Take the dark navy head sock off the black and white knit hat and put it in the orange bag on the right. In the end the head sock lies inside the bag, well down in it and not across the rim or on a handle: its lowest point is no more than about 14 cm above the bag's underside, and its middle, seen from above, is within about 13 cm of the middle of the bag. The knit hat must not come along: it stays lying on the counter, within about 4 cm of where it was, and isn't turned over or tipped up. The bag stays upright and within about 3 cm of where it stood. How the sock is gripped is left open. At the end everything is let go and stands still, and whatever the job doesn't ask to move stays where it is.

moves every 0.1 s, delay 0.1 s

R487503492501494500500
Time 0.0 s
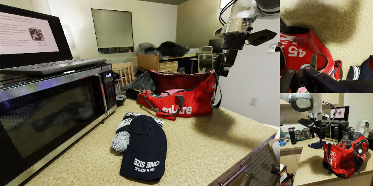C522 R586536378481598490454482413088e679446300

R475505485501489500500
R466507479502485500500
R459509477503481500500
R455509477503479501500
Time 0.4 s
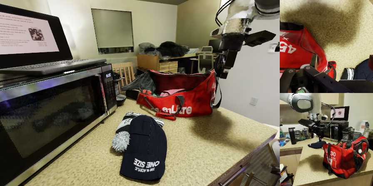C522 R580537374483598489462484409088e678445302

R463507484502482501500
R462505485502480501500
R460504485502478501500
R467501490502483501500
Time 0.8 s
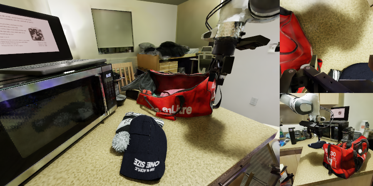C522 R571541366486598489480486403088e674444306

R464502488502481501500
R462503486502478501500
R458504483502475501500
R454505482503473501500
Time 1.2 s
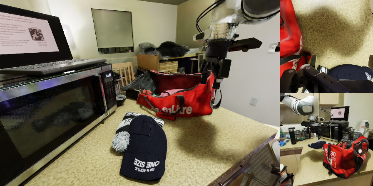C522 R562542361489599489500489401088e668443309

R453506482503473501500
R454506482503472501500
R455506482503472501500
R455506483502472501500
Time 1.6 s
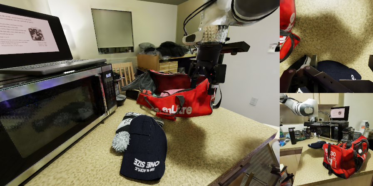C522 R551544354492599490526492404088e660442312

R455505483502472501500
R454505483502472500500
R454506482503472500500
R454506482503472500500
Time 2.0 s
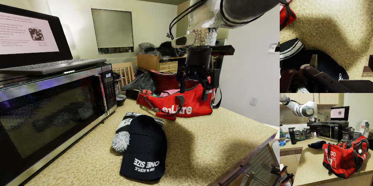C522 R541547348495599491551495414088e650442314

R454507482503472500500
R454508483503472500500
R454509483503472500500
R453511483504472500500
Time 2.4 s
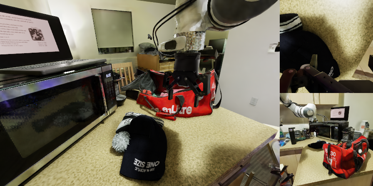C522 R530549341497600492572497431088e640443314

R453513482504472500500
R452516482505472500500
R462512490504479500500
R462514490504480501500
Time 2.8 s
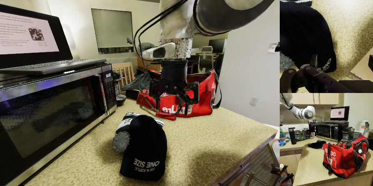C522 R519553334500600495588498452088e630446314

R463515491503481501500
R465514491503482501500
R468515492503484501500
R471515493503486501500
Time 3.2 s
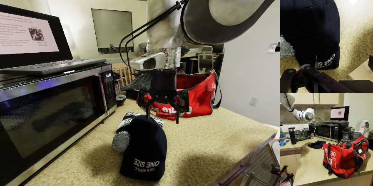C522 R511558330500600497595499468088e621449314

R474513495502488501500
R477511497502490501500
R480508498502492501500
R482506499502493501500
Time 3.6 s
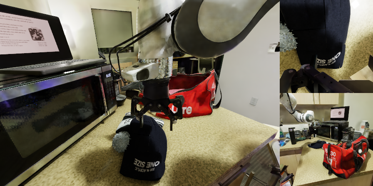C522 R506563327501600498597499477088e616452314

R484505499502493501500
R484505499502494501500
R484505499502494502500
R485504499501494502500
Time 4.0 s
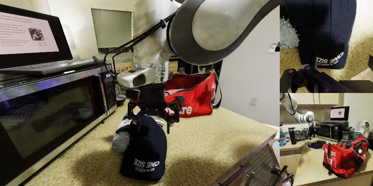C522 R504565326501600499598498482088e613453314

R487502500501495502500
R489500501501497501500
R491499502
R492498502
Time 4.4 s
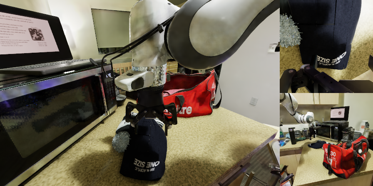C522 R503566326501600499599499484088e612454314

R492498502
R493498502
R494499501
R496500501
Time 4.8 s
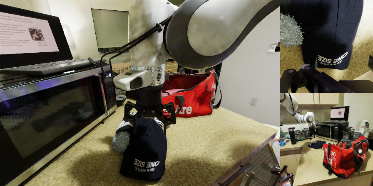C522 R501566326501600500599499485088e611454314

R498500500
hold
hold
hold
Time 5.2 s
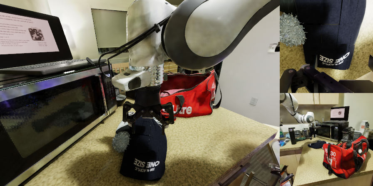C522 R500566326500600500599500486088e610455314

hold
R500514497
R499529495
R499531494
R499538495
R501538496
R502535497
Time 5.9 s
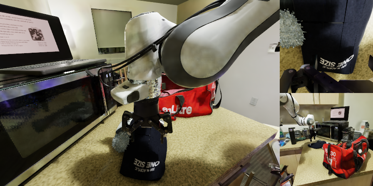C522 R499575325501600500599499487088e606458314

R503525498
R504520498
R504517499
R504515499
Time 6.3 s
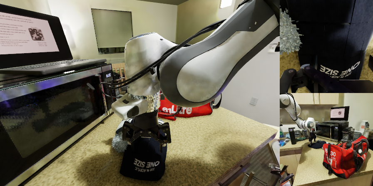C522 R499583324501600500599499487088e603461314

R504515499
R505514499
R505513499
R505512499
